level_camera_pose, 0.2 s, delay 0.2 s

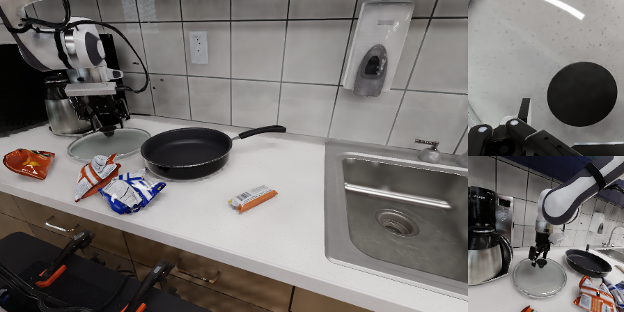R -451 305 775, 0 100 1, -97 1 -25, 88. Camera 361, 0 47 88, 100 0 0
R387576444500600501403501475088

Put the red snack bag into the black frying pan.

R388557440500600500403500474088
